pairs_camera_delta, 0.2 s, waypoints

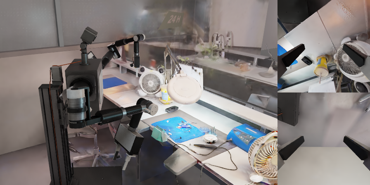R -89 321 1218, -34 93 11, 54 29 -79, 82. L -17 -152 2173, 1 94 35, -5 -35 94, 82. Base. Camera 861, 0 -94 -34

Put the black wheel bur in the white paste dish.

R: position x=+0 y=-1 z=-1 rotation rx=+0.0 ry=+0.3 rz=-0.2 grip=-1 | L: position x=+0 y=+0 z=+1 rotation rx=-0.1 ry=-0.2 rz=+0.0 | base forward=+14 left=-14 turn_left=+0.8
